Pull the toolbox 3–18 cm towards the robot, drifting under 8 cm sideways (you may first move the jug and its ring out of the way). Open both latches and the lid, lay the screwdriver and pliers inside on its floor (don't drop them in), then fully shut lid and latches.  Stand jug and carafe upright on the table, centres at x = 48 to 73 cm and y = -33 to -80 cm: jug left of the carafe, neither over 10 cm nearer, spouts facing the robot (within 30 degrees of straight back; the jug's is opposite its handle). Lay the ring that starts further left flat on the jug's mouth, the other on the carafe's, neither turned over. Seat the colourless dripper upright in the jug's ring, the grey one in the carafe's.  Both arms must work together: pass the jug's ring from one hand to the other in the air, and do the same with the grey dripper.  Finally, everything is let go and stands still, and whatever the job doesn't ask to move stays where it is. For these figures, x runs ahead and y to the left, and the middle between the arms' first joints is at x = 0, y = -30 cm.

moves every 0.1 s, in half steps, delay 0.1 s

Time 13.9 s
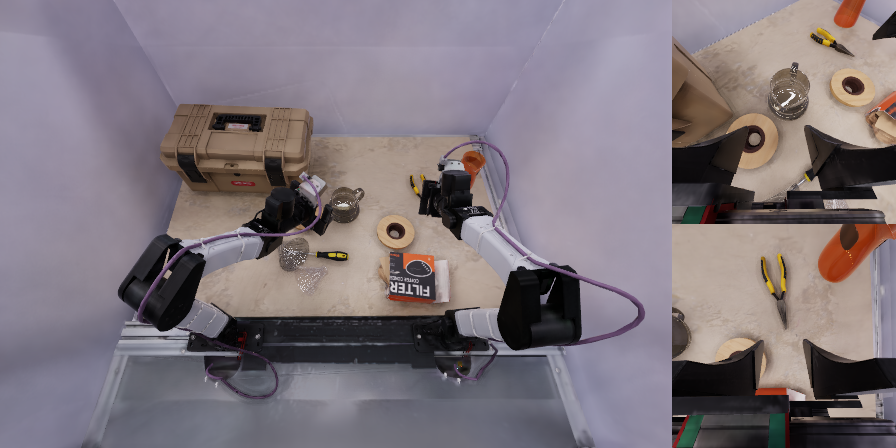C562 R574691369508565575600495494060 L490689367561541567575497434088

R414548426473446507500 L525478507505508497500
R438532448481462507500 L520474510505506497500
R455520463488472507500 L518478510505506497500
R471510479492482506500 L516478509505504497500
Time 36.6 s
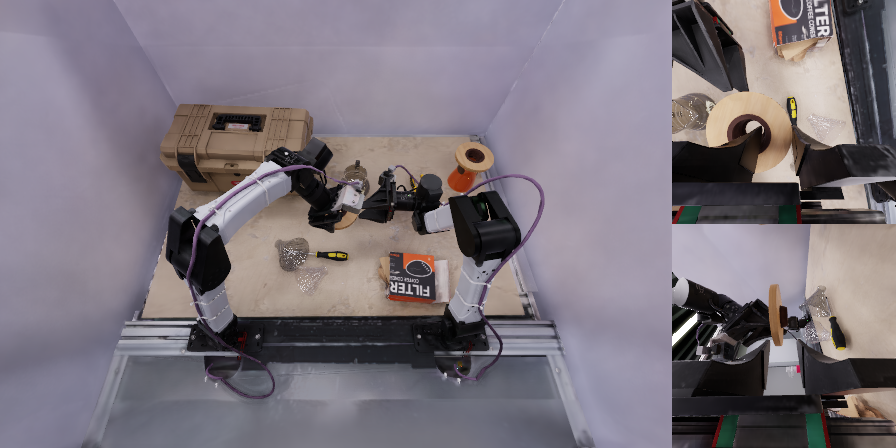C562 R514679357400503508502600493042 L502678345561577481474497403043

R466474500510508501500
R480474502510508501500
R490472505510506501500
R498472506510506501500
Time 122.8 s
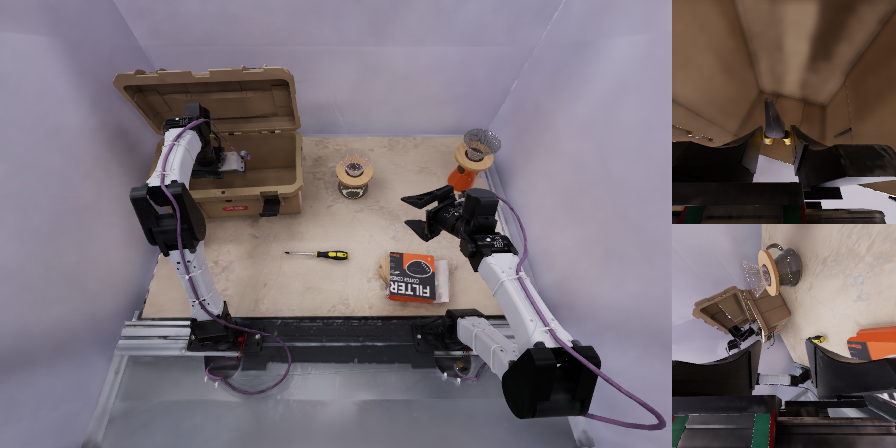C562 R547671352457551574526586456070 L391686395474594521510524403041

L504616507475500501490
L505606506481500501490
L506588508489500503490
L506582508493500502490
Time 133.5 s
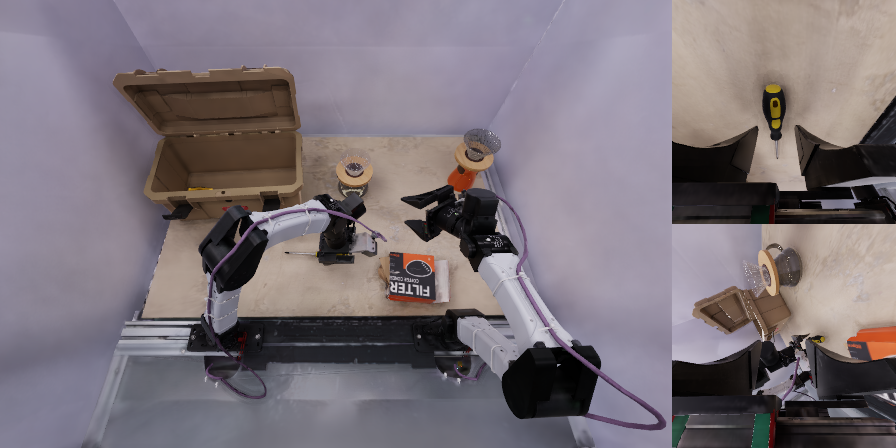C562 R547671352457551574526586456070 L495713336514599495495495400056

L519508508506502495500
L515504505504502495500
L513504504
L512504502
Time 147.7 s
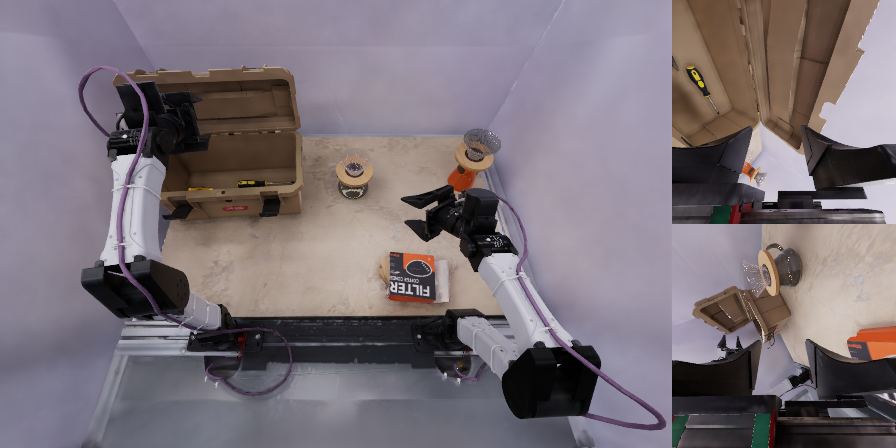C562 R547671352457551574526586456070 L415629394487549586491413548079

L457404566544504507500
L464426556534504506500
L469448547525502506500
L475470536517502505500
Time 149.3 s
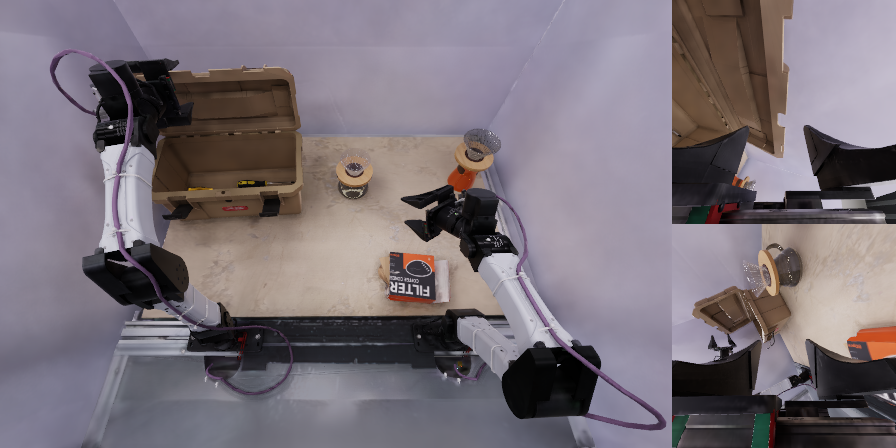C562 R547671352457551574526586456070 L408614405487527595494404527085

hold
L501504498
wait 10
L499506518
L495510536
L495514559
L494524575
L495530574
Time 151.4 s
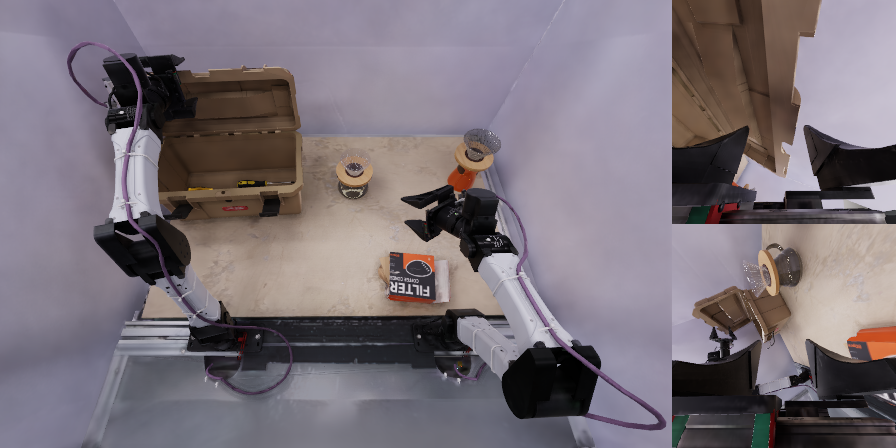C562 R547671352457551574526586456070 L405621418487531594493405530085

L507512512510500501482
L508522502508500500485
L510526495
L512514489
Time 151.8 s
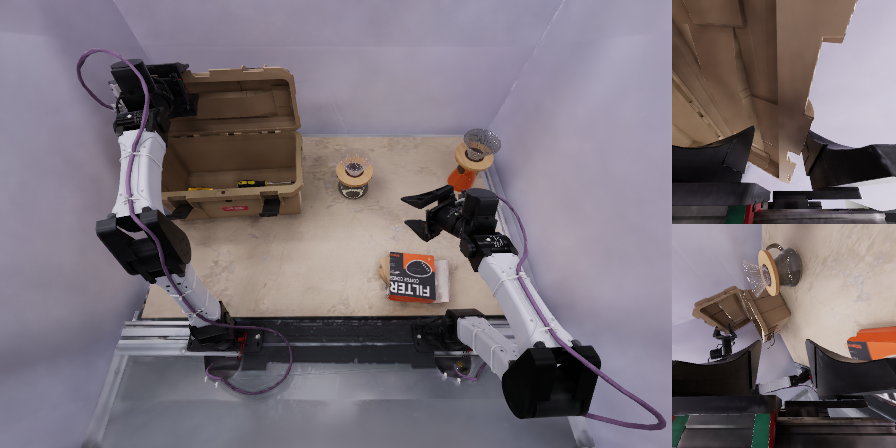C562 R547671352457551574526586456070 L404624420487528595494404527067

L511518491498500499500
L511518493
L512518493
L513518477
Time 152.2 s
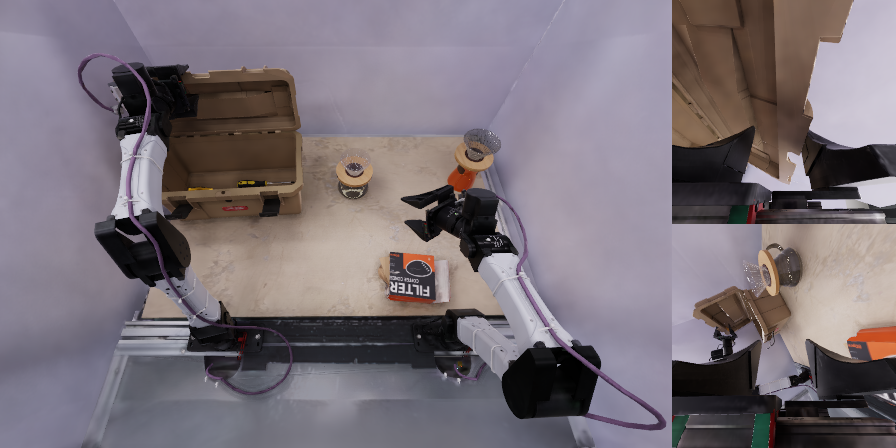C562 R547671352457551574526586456070 L404624420487525596495403525067

L514518460
L516524440
L515524429494502498500
L516524419496504499485
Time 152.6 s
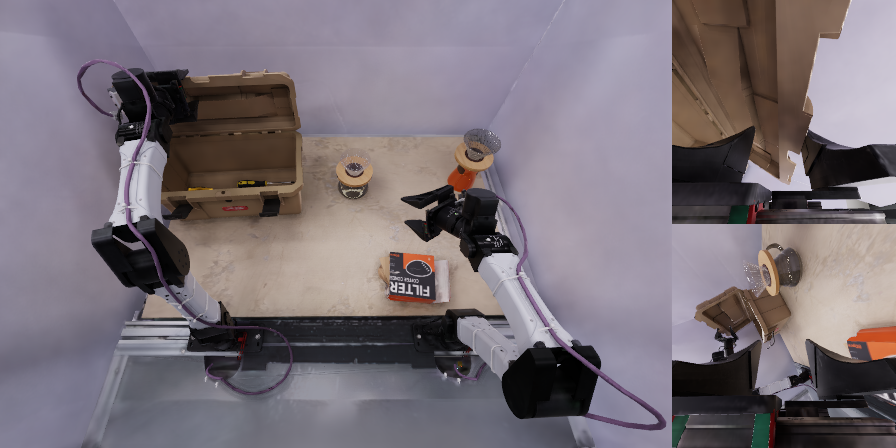C562 R547671352457551574526586456070 L405625415486526596495403525067

L517522415496504499485
L516526405498504499477
L514532398498504499486
L513540395500504500487
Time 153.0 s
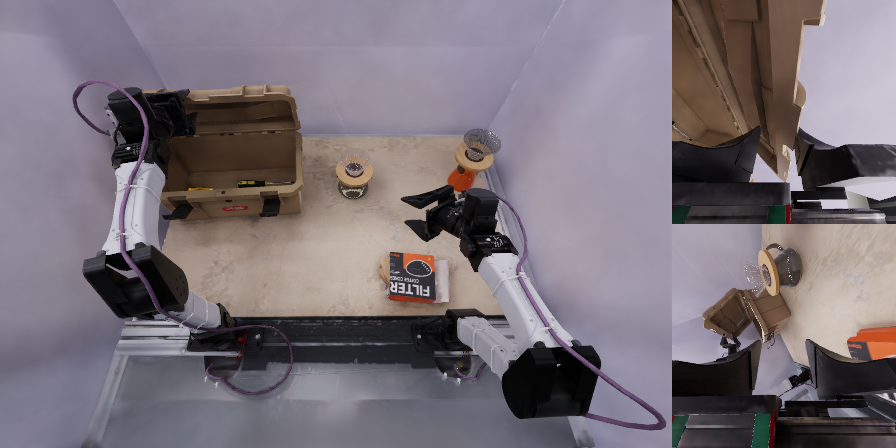C562 R547671352457551574526586456070 L407627401486527595494404527044

L510544397504504501495
L510536411508504502511
L508526423510504503513
L506528439511504503525
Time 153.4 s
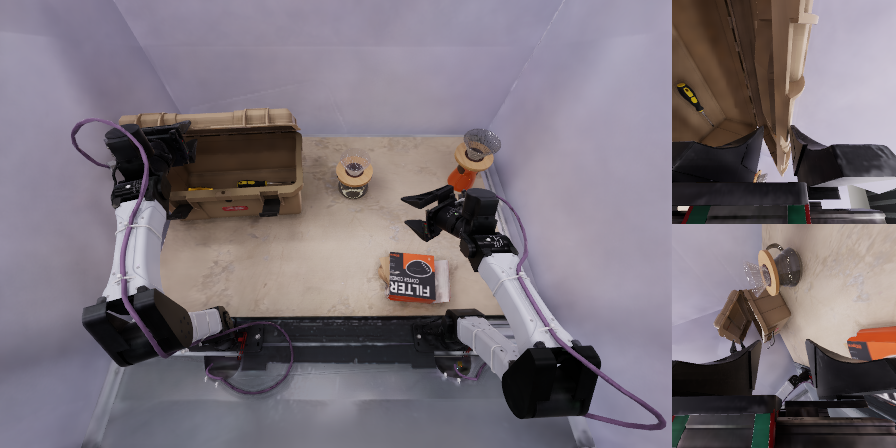C562 R547671352457551574526586456070 L409634385487529595493404528044

L504542445513502504517
L503554455511502503514
L503550463513502506500
L501532477515502507500
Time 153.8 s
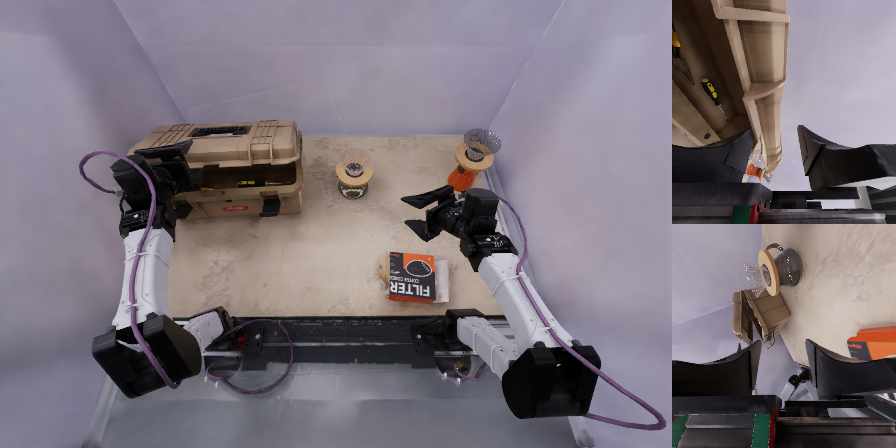C562 R547671352457551574526586456070 L409644375487530595493405529066

L500520485517502505500
L500514492517502505500
L500514494517502505500
L500512494515502505500
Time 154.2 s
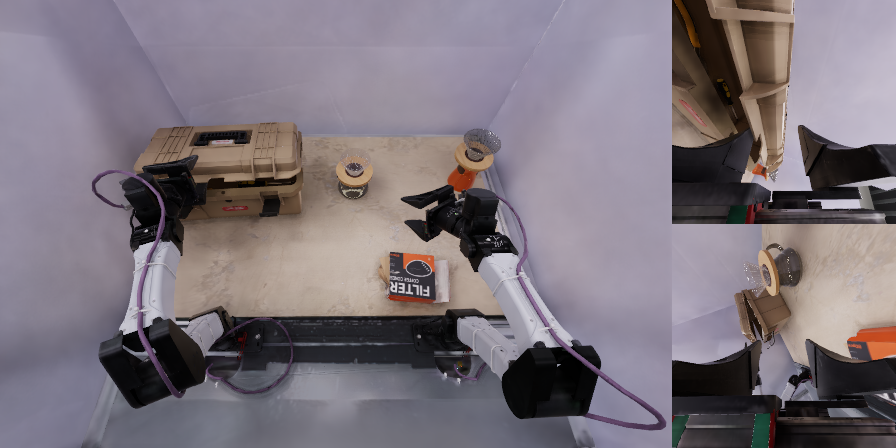C562 R547671352457551574526586456070 L410653372487530594493405530067

L500510494513502504500
L500508494511502503500
L500508492511502503500
R495502511500516494494 L501506482510502503500
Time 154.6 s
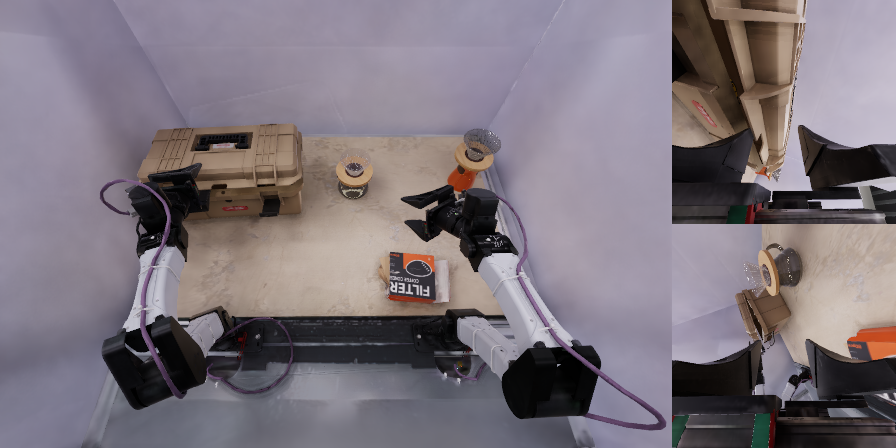C562 R547671352457551574526586456070 L410659370488531594493405530067

R489502524501532490494 L504504472506502502500
R445492523505538489483 L505498462
R408480522509538490487 L507498456504502501500
R374468517515532492477 L508500452501502498500
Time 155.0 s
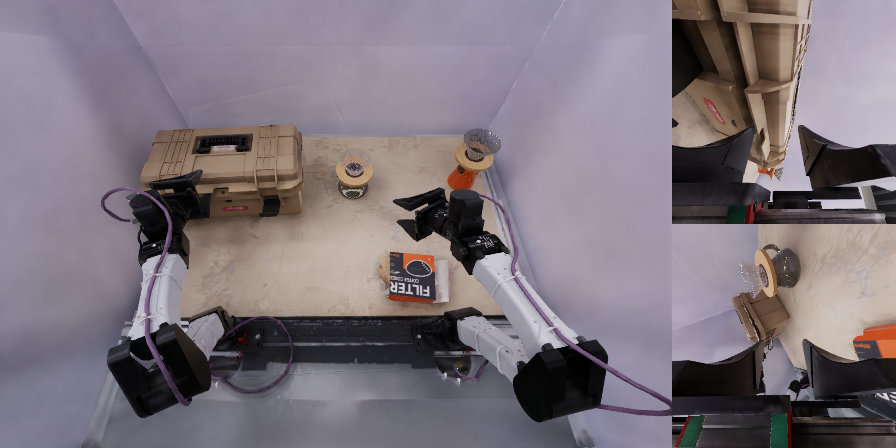C562 R539672351463554575528584453057 L410661366487531594494405530068

R359462518516528494485 L511504451495502496500
R351466516517524499487 L511508443489502495500
R346472512518520503500 L510506438487502494500
R341482509519520508484 L498508443487500494490
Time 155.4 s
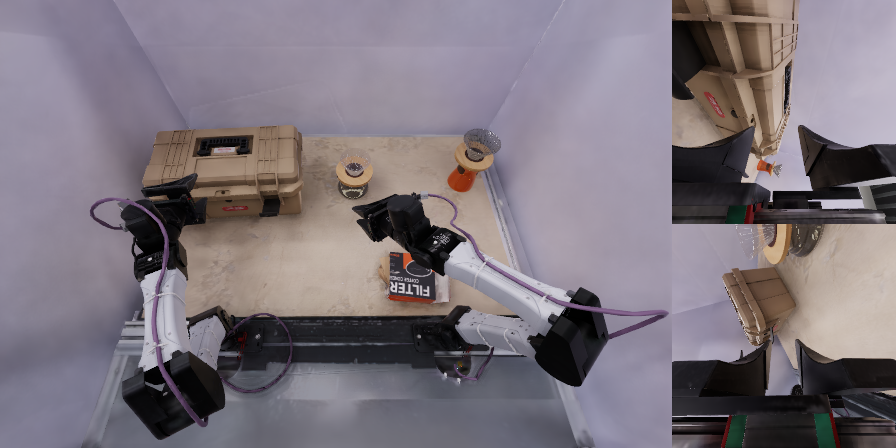C562 R511670348464554577533584456036 L410656359486528595494404527068

R338488504519518512486 L490506451489498497490
R338496504521516515478 L471532458485490495470
R339502502520516516487 L456556458478486496476
R350506505521516515482 L436584449473478494460
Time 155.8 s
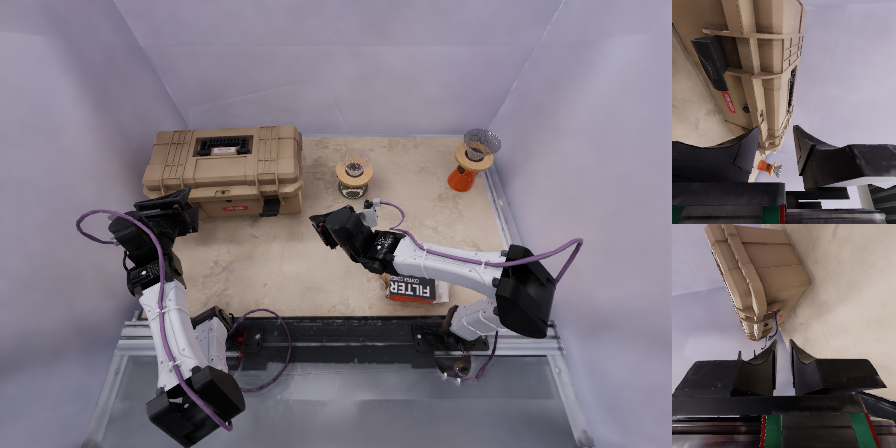C562 R482674345463550579533586461013 L406657351482532593492405531044

R359508504521516515491 L424610442467472490470
R388504504519514512500 L433616446468474488471
R415500506516514511500 L447612453470480487489
R448494507512514508500 L470584468478488489500
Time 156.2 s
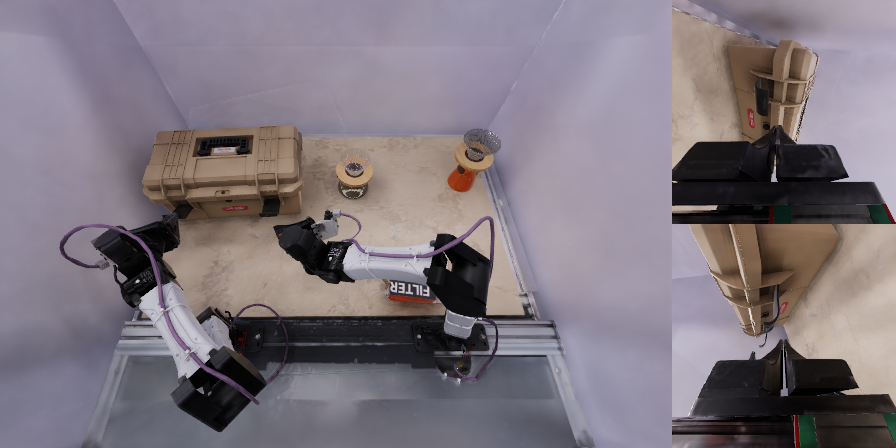C562 R458679343462543582529590466000 L393666343467542585485409539000

R466490509510512507500 L482568478484492491500
R485490508509510505500 L496550486488498492500
R496494507508510502500 L501540490492500493500
R502494507506508500500 L502532492493500494500
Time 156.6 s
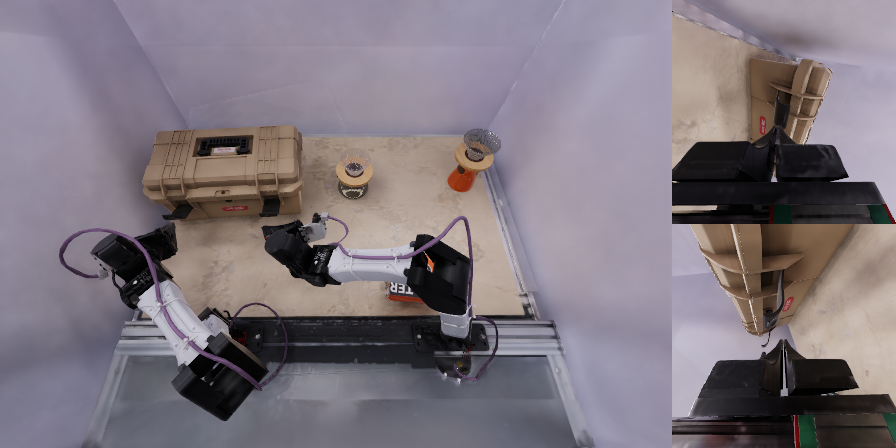C562 R452679343462539584526591469000 L389673340464548580480412544000

R503494505504508499500 L504530495493500494500
R503494503504508499500 L506530495494500492500
R503496503504508499500 L506530495494500492500
R503500503502506499500 L506528495495500494500
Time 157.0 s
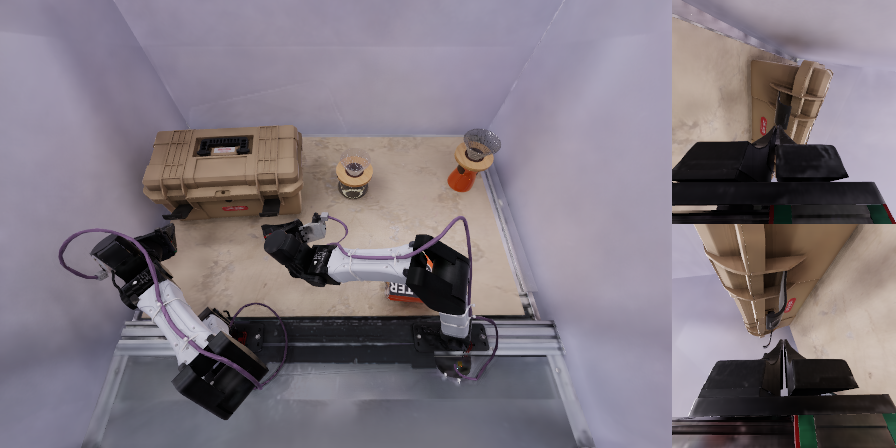C562 R452678344463538585525592469000 L389674340464548580480413544000

R503504503 L506520495
R503504503 L502510499
hold
hold
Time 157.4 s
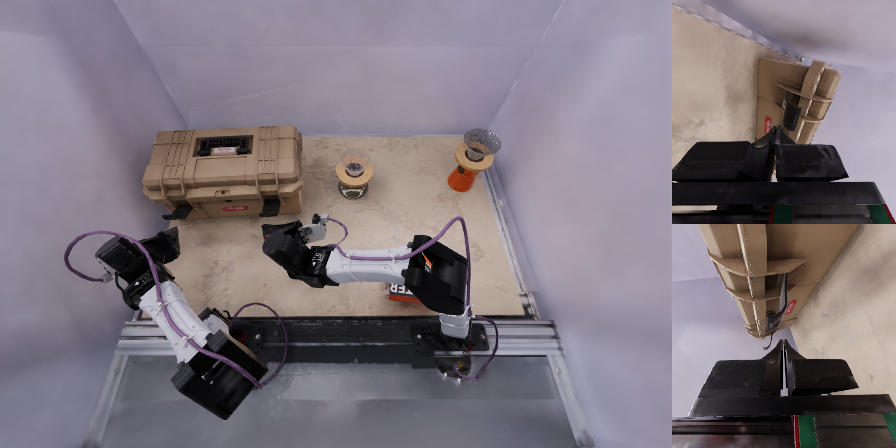C562 R452678344465537586524592470000 L390677339465551578478414546000

hold
hold
hold
hold
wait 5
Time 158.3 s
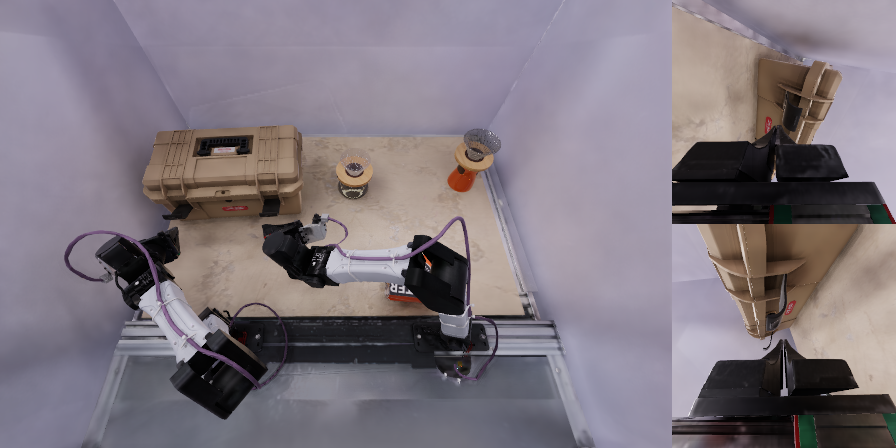C562 R452679344465537586524592470000 L390677339465551578477414546000

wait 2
R496502522502498501500 L493498523505498504500
R491504543504498501500 L486498548509494505500
R489500559 L489504564508494502500
R489496572 L490506568505494497500
R490478574 L486490567503490497500
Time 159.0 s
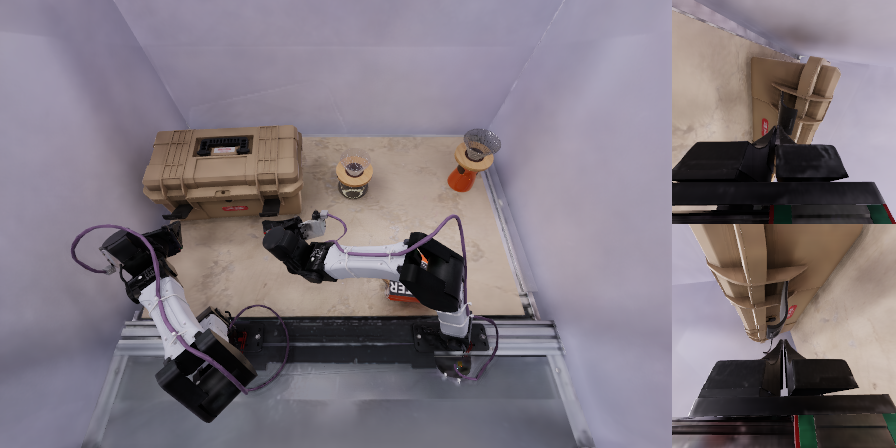C562 R452680349466537586524592470000 L390678345466550580480413546000

R487462571502494501500 L482468568504490499500
R488454574503496503500 L480442575509492505500
R494458577 L475428582513492506500
R499474565 L476430574517492507500
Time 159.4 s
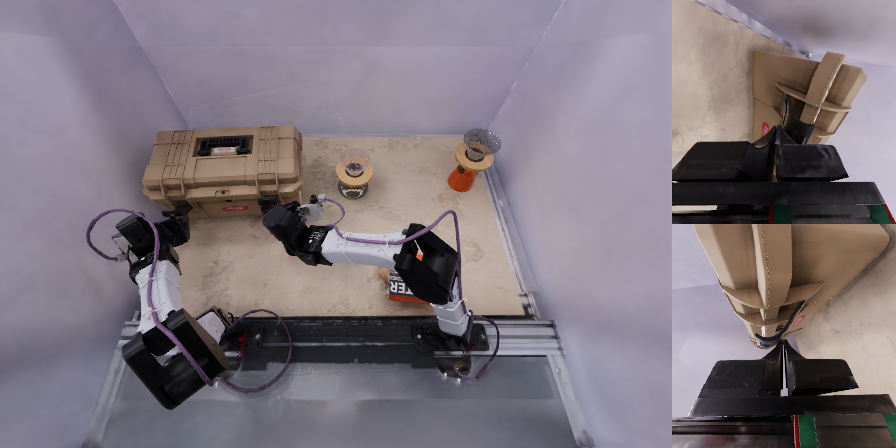C562 R450676359465537586524592470000 L391682353469556576477417551000

R502492549 L479432565517492507500
R502500536 L481430551521494506500
R503504532503500497500 L483424543523496507500
R504504528 L484422539525498507500
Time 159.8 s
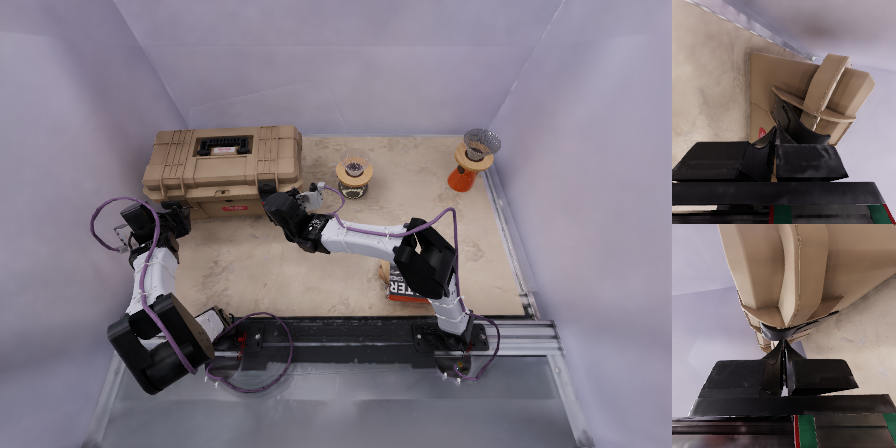C562 R449672365464536586522593470000 L390684358467560573475420554000

R505506525 L484420539527498508500
R508508523 L484422539527498508500
R510508524 L484420539527498508500
R510508524 L485422537525498507500
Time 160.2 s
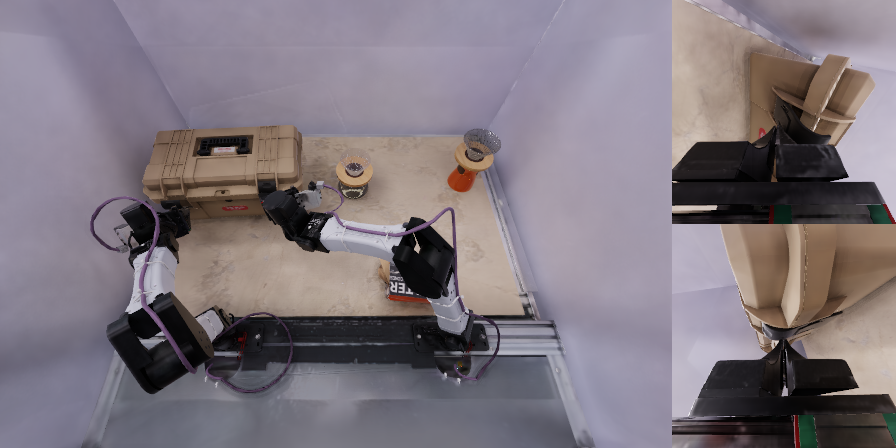C562 R449672366463536586522593471000 L390684358467560573475420554000

R510508522 L485426535525498507500
R511508520 L490444526520500508500
R509508517 L498478512511502503500
R507506511 L506500502
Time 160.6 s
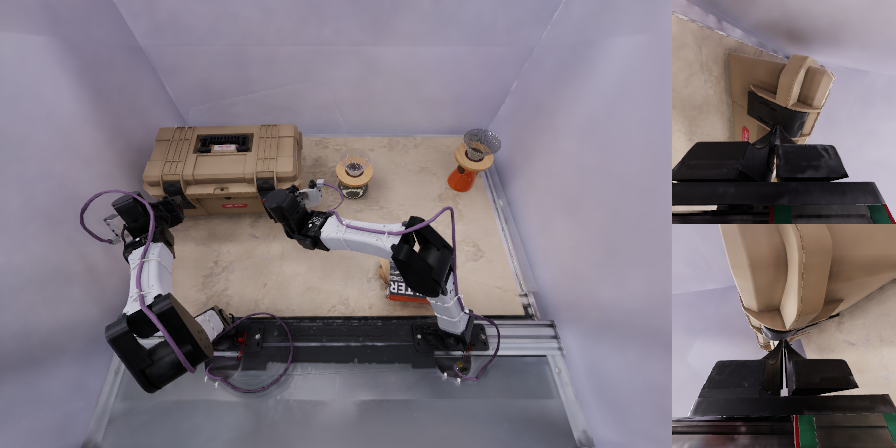C562 R449672367463535586523593471000 L387673363463550578477414545000

R508506507 L509510498
R507506506 L511518493494504498500
R507506506 L509524490492504498500
R507506504 L509526490490502497500
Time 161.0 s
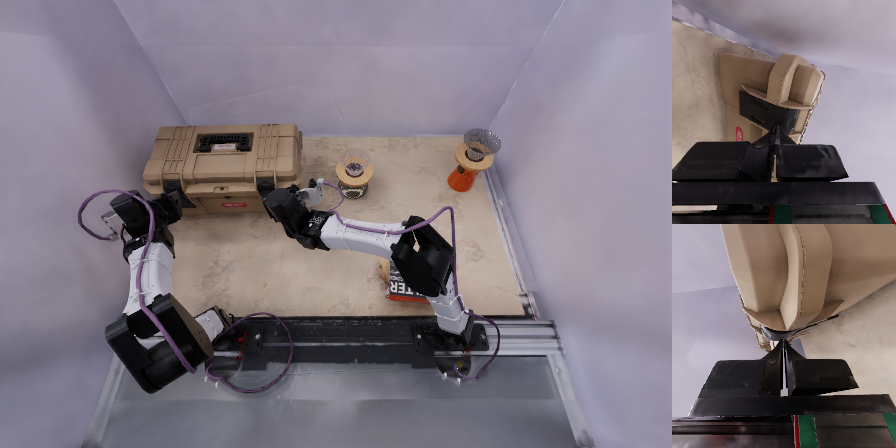C562 R449672368463535586523593472000 L387671364463546580478411541000

R507506504 L509526490490502497500
R507506504 L509526490490502497500
R507506504 L509526490490502497500
R507506504 L507526490490502497500
R505504504 L507526490490502497500
R505504504 L505526489490502497500
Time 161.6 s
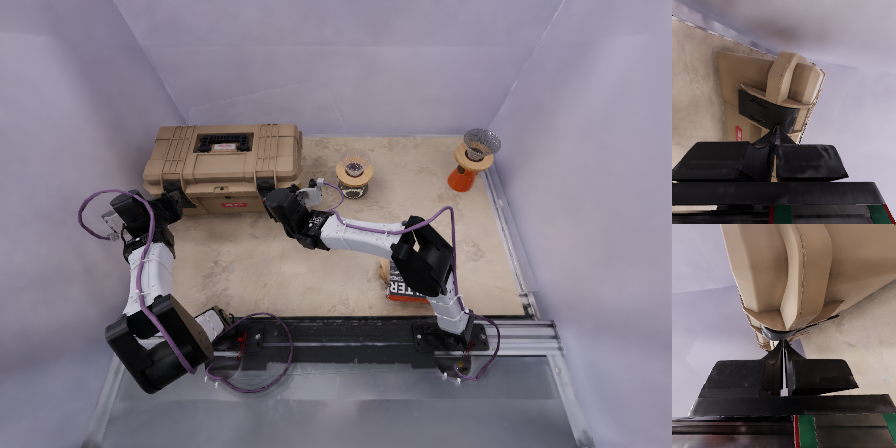C562 R449672368463535586523593472000 L387670364463546581478411541000

R505504504 L505526489490500497500
R505504504 L503524490492500498500
R505504504 L498520491494498498500
R505504504 L496514493
